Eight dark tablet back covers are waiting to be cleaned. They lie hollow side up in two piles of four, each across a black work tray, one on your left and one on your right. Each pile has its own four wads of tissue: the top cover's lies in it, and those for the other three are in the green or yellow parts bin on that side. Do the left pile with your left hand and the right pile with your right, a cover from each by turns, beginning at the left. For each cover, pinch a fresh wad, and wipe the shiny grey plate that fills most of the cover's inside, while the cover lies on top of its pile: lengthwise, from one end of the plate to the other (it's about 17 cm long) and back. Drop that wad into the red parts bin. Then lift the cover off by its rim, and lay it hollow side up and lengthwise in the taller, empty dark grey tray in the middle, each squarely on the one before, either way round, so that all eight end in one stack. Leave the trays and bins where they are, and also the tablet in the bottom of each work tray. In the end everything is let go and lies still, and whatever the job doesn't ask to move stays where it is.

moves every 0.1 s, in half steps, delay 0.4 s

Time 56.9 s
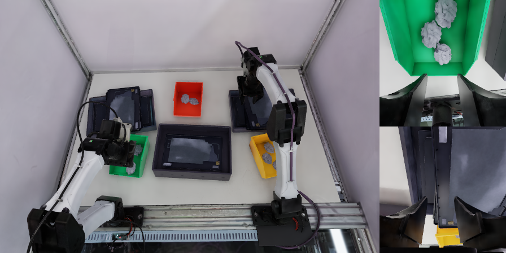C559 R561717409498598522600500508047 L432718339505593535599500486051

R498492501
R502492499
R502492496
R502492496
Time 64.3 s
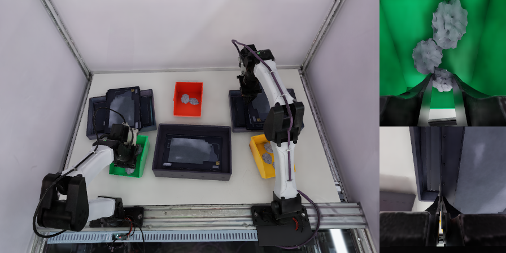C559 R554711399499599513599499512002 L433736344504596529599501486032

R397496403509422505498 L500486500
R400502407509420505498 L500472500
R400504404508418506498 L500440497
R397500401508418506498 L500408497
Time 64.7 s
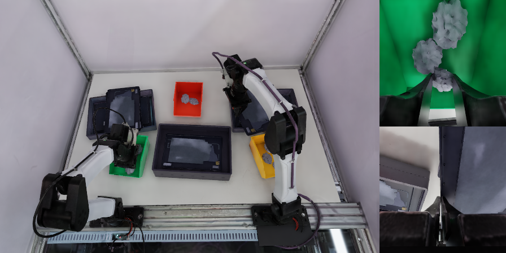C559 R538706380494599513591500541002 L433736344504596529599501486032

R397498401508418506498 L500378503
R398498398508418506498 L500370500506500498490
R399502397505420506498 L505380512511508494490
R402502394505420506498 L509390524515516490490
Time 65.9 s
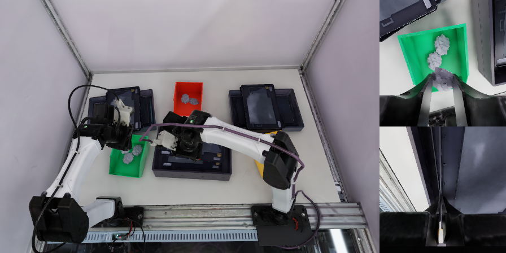C559 R499712336482598502513501599002 L432706363525582551592495462032

R485546504503494503498 L473490621557554479490
R490536503 L480508595547542482490
R491524502 L496512555538532487490
R493522501 L504510533532524492490
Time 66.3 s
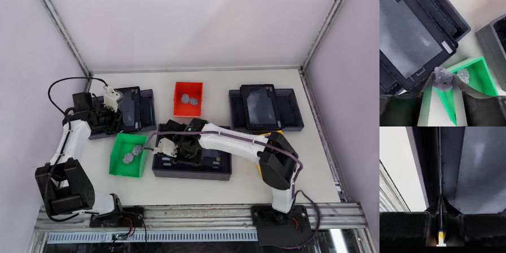C559 R499718336482598502512500599002 L423708385549565558579495439032

R494522499 L510504512525516492490
R496522498 L513514494516512492490
R499520498 L514516486511510491490
R499514498 L513510487510508490490
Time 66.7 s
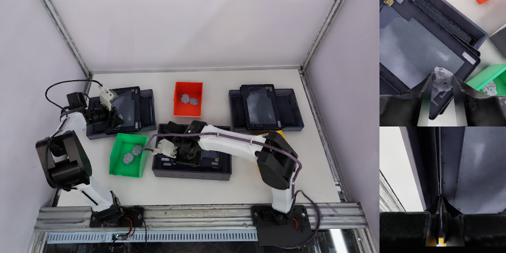C559 R498719336481598503512500599002 L420716391558558558572497431032

R499506498 L513516484505506493490
L510518481501504494490
L510520481496504495490
L509520482495504497490
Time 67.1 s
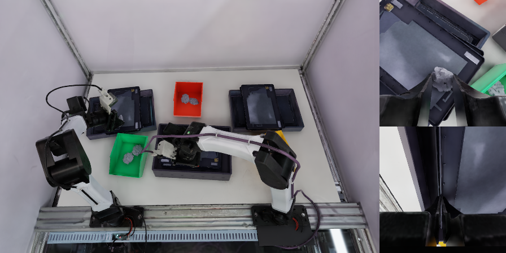C559 R498722336481598502510500600002 L421717391561552560570500429032

L512520483492504496490
L510520484492502496490
L509520482492502496490
L509520482492502496490
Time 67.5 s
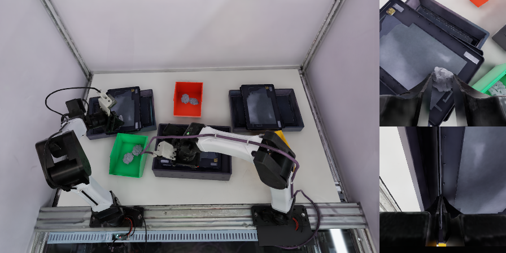C559 R498722336481598502509500600002 L421717390561550561570502428032

L509520482492502496490
L509520482492502496490
R504502499 L509520482492502496490
R507506496 L509520482492502496490
R509512495 L509520482492502496490
R508512494 L507520484492502496490
R505508496 L509520482492502496490
R502504496 L509520482492502496490
R502500496 L509520482492502496490
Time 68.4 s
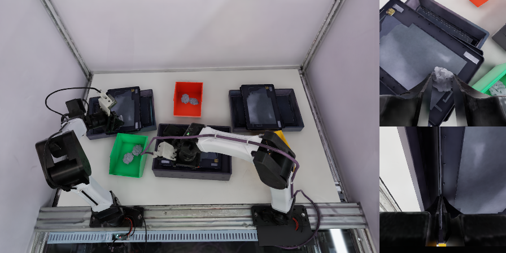C559 R499724336483598501509500600002 L421717390561550561569502428032

R503500497 L507520484492502496490
R503500497 L509520482492502496490
R503500497 L509520482492502496490
R502500496 L509520482492502496490
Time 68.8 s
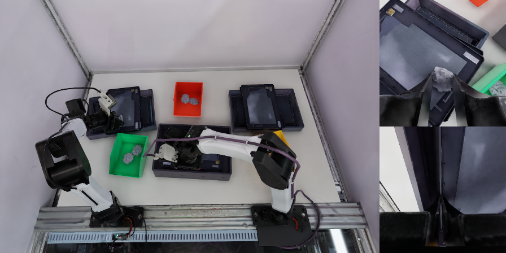C559 R499726335482598502509500600002 L421717390562550561569503428032

R502500496 L509520482491502495490
R503500497 L509520482491502495490
R503500497 L509520482491502495490
R503500497 L509520482491502495490
R503500497 L509520482491502495490
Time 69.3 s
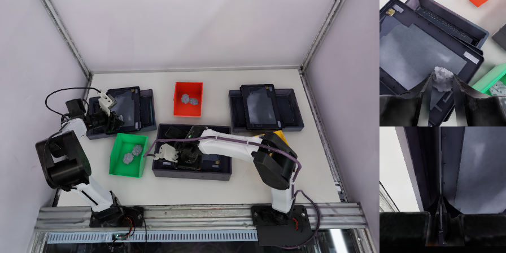C559 R499726335481598502509499600002 L421717390562550561569503428032

R503500497 L510520484491502495490
R503500497 L510518484491502495490
R503500497 L510518484491502495490
L509520482491500495490
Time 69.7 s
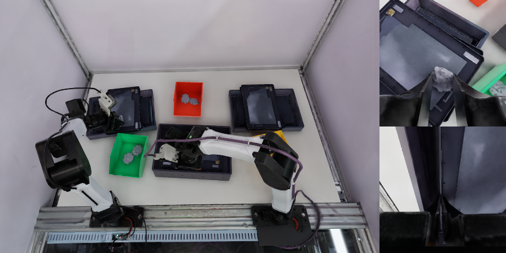C559 R499725335481598503509499600002 L421717390562550561569503428032

L509520482491500495490
L509518482491500495490
L507518484491500495490
L507518484489500496490
L507518484489500496490
L507518484489500496490
L507520484489500496490
L507520484489500496490
L507518484489500496490
R502500499497500500514 L507518484489500496490
R502500499497500500509 L507520484489500496490
R500500497498500501508 L507518484489500496490
R502500506 L506518485491500495490
R502500506 L506518485491500495490
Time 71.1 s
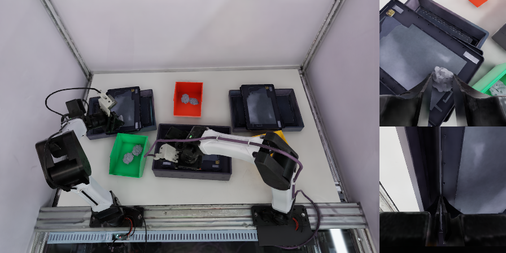C559 R499725335481598503509499600002 L421717390562549561569503428032

R502500506 L506518485491500495490
R501500504 L507518484489500496490
L507518484489500496490
R500488503 L506506492489500496490
R500474503 L504494499491500495490
R500440503 L502492522492500496490
R500404503 L500494541492500496490
R511380507503506503500 L498494561493500498490
R523374509506512508500 L497494578
R574402509508532509507 L494494590505500503490
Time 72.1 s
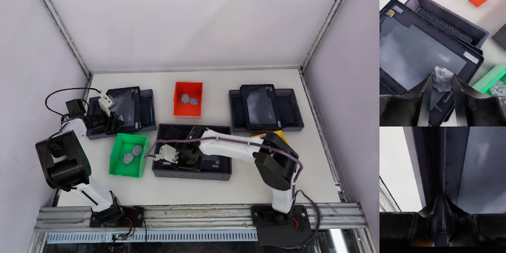C559 R500725334482598500509501600012 L421717390562550560569502427032

R614430510509548511507 L491492599509500505490
R648462513509564511512 L486492602512500508490
R659480514512574511507 L484490606513500510490
R656490519513578513511 L481486606515498511484
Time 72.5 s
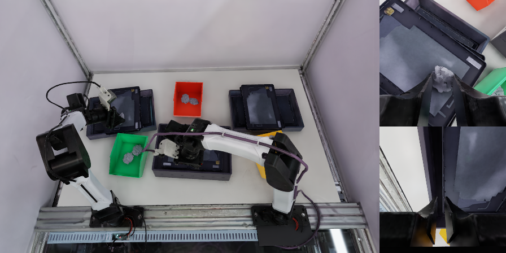C559 R503711334481598501512501599013 L421717396565552556569492428032

R648494523517580514507 L478488606515498511484
R645494528518580516512 L477488604515496511484
R645494531518580516508 L477488604513496513490
R648494531519578513512 L477488602512496511490
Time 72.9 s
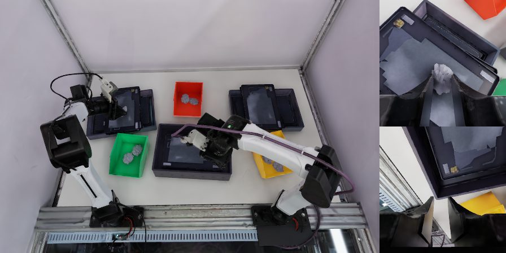C559 R531707332481598510544499590025 L422718407567551554567490427029

R652496527516574513507 L477490602512496511490
R647500521513566510511 L478490596510496510490
R640504519510556510506 L480490589510496510490
R602528520506534508507 L483490574510496510490
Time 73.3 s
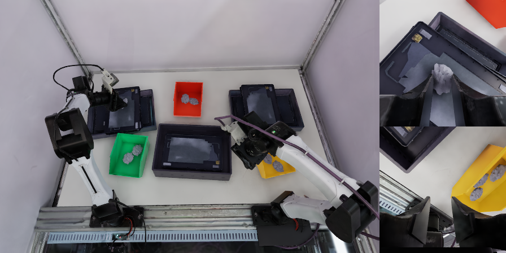C559 R560707335484595528583497556041 L420718420567551555567492426029

R567550525504518507500 L486490558509496508490
R527558532504500505500 L490492532509496508490
R507552543508492504500 L491492518509496508490
R501526548511490501500 L493494495509496508490
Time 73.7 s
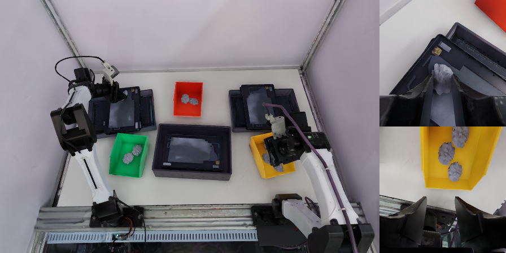C559 R582708334494593535598498522049 L419718429566551555567493426029

R501506546514492501500 L497494474509496508490
R502492543516494500500 L499494452509496508490
R501490538514494501500 L501494435502496506490
R498490533513494503500 L502496423
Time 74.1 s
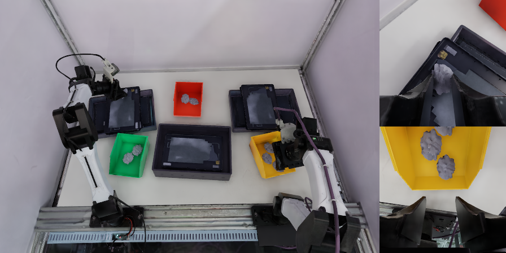C559 R585719333493595529598501520051 L419718430566550556567493426029

R499490530511496501500 L506496420494498499490
R499490527510496502500 L505496418493498498490
R499492521508498501500 L502496415493498498490
R500492516 L504496414492498496490
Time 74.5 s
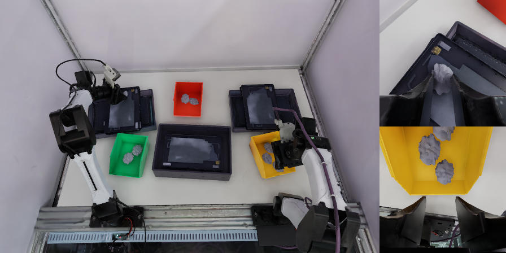C559 R585719335493595531598501521051 L420718423563550559568502426029

R500490510 L504496414493498495490
R502492506 L506494412493498495490
R501492504 L508494413495498494490
R501494502 L510494411495498494490
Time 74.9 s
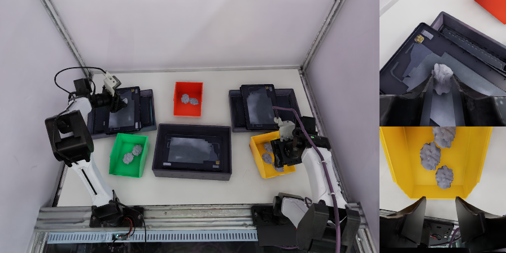C559 R585719338491593535597501523051 L421718411562551559567503426029

R501496502 L511494413494500492490
L511498419494500492490
L512502423494500492490
L512506436494500492490
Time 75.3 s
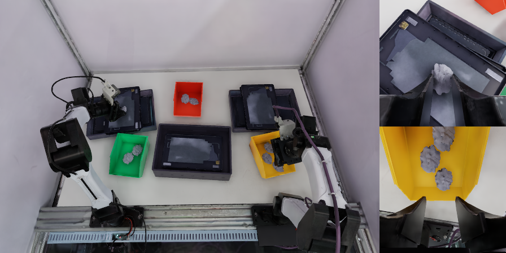C559 R585718339491593536597500523051 L421718399561552560568504427029

L512508449494500492490
L510508465492500491490
L508508472491500489490
L510506474488500489490
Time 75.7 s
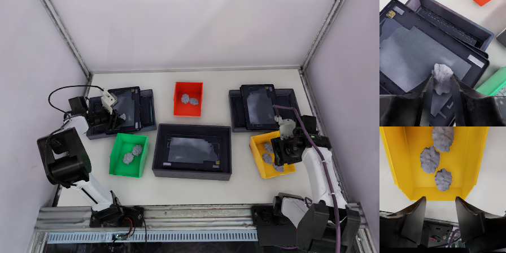C559 R585718339491593536597500523051 L421718391561551561568505427029

L510506474488500489490
L510508474487500490490
L510508474487500490490
L510508474487498490490
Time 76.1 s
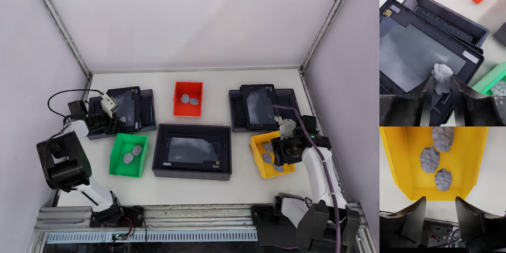C559 R585718339491593536597500523051 L422718390561550561568507427029

L509508477488498492490
L509508477488498492490
L509508480488498492490
L509508480488498492490
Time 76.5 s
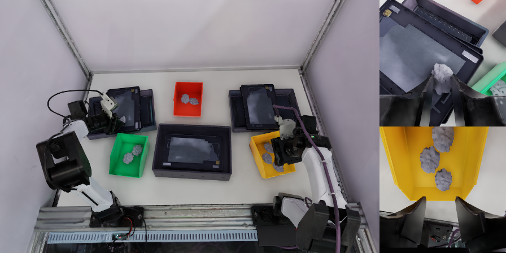C559 R585718339491593536597500523051 L422718390562550561568506427029

L508506481488498492490
L508494491490498490490
L510480502491500489490
L512450527494498487490
L515420550497496484490
L520404577503488487490
L524392602510482497490
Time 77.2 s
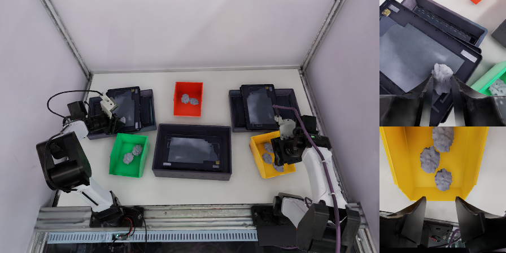C559 R585718339491593536597500523051 L422718389562550561568505427029

L538398606509470505490
L542410608506460513490
L558414602503452516490
L568406602502448519490
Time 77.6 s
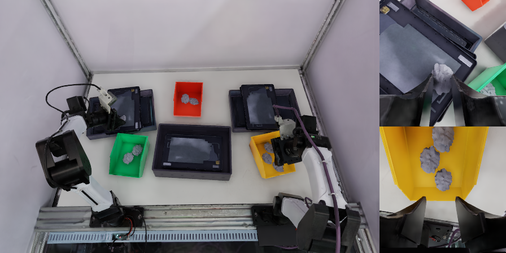C559 R585718339491593536597500523051 L424713392563552559571492430029

L598396600502450519490
L620394595500452518490
L640400592500456516490
L651404588500458513490
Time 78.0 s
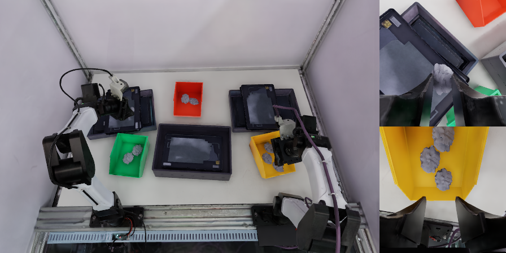C559 R585718339491593536597500523051 L438708401548563561582492443029

L659430595508464506490
L666448604516470500490
L650494594516478497490
L633522582515484496490
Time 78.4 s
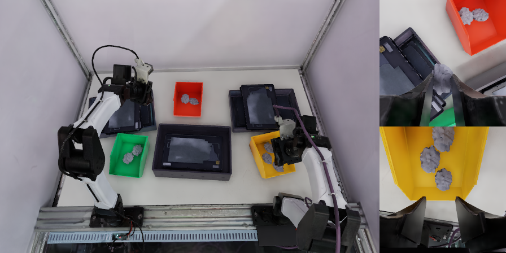C559 R585718339491593536597500523051 L463699410533573560589497454029

L591522563515488496490
L562502553516492494490
L538462549524492491522
L532432551530494489522
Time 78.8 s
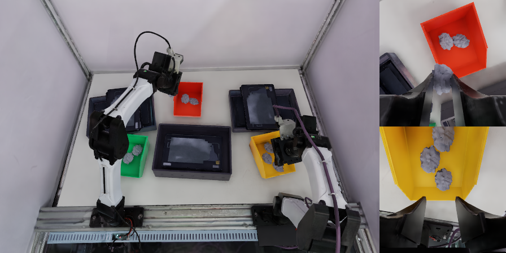C559 R585718339491593536597500523051 L484706418527576558591500458029

L528418552533494486519
L528418552533496486500
L528418552531496485500
L528418552531496485500
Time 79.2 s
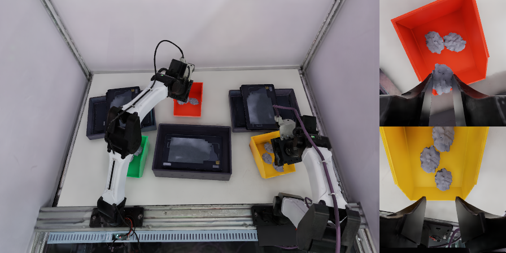C559 R585718339491593536597500523051 L488717418523581554592501460048

L528422550530496486500
L524438542527498488500
L519458529519500492500
L513476515512500495500
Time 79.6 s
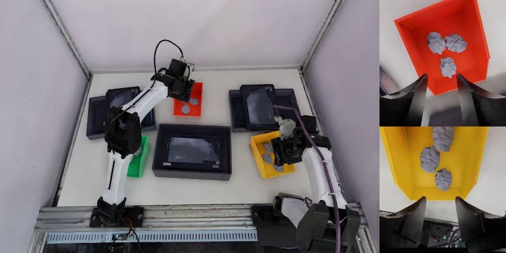C559 R585718339491593536597500523051 L489713420523579557592501461050

L508484509507502496500
L504488505
L501492502
L499494498
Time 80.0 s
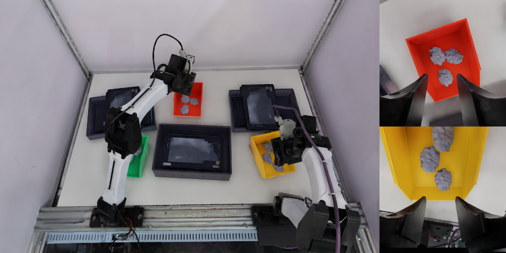C559 R585718339491593536597500523051 L491708424525573564593501462050

L497496497
L499496496
L497498497
L499498496
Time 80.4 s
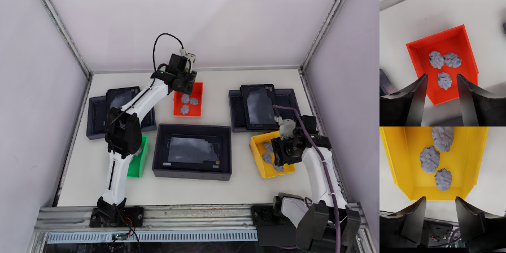C559 R585718339491593536597500523051 L492707425526571565593501462050

L499498496
L497498497
L499498496
L499498496
hold
L497504497
L497508497
L497508497
L497508497
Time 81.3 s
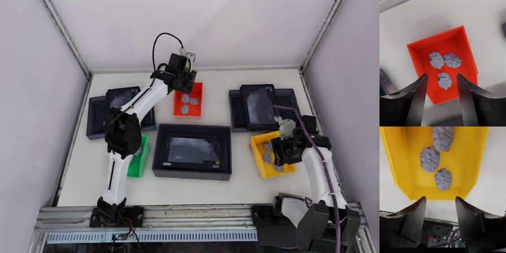C559 R585718339491593536597500523051 L492706425526571566593501462050

L481502492
L464494488
L417484478491492502500
L379470473487484500500
L337478469473468502500
L315498461460456505500
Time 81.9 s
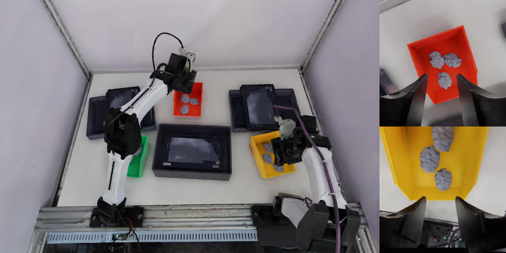C559 R585718339491593536597500523051 L491707424526572565592501461050

L313524452447450508500
L322542442438446507500
L338546442438446507495
L349562443437448505495
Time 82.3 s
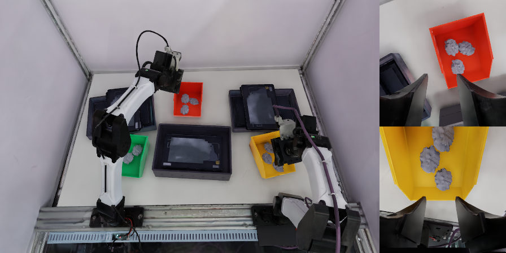C559 R585718339491593536597500523051 L467701420516578561597499475050

L388600450440460506495
L422624453445470506500
L465622461457482504500
L491610474468490503500
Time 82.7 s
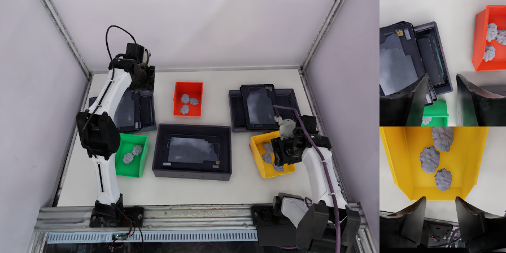C559 R585718339491593536597500523051 L444699416504587549600497497045

L508594481477494503500
L512584490484494503500
L516574497488494502500
L518566500491494502500
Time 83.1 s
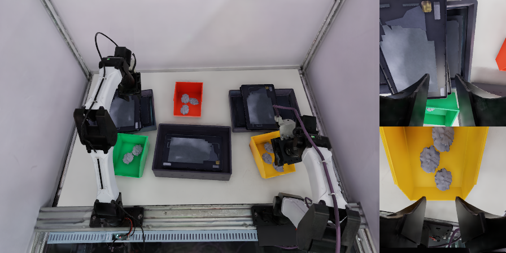C559 R585718339491593536597500523051 L434710411498595532600499508044

L513556500491494502500
L508550501491494502500
L503546497490494503500
L500544497490494503500
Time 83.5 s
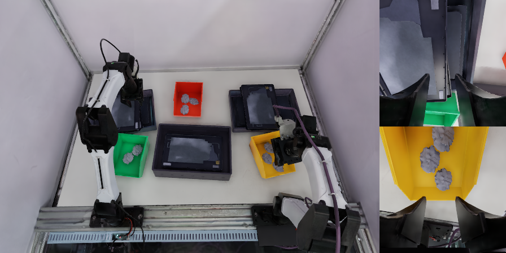C559 R585718339491593536597500523051 L436716410499596529600499509044

L502544496490496503500
L502544496490496503500
L500542497490496503500
L500532497493496504500
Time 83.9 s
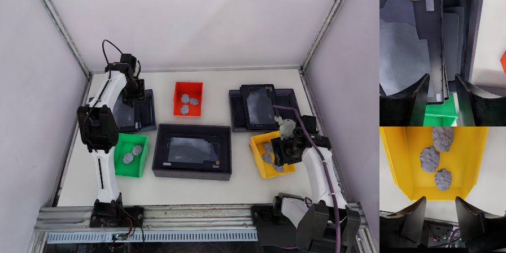C559 R585718339491593536597500523051 L437717410499596529600498509044

L499514496
L499498498
hold
hold
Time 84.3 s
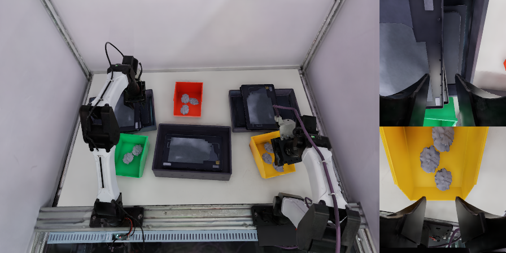C559 R585718339491593536597500523051 L437722410497597525599500511044

hold
hold
hold
hold
